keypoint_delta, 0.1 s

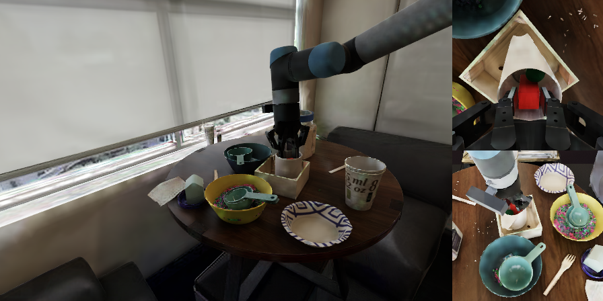R 170 291 634, 4 98 -18, 97 0 23, 31. Camera 393, -3 38 92, 100 7 0

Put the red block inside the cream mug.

R500500500490500498509500503
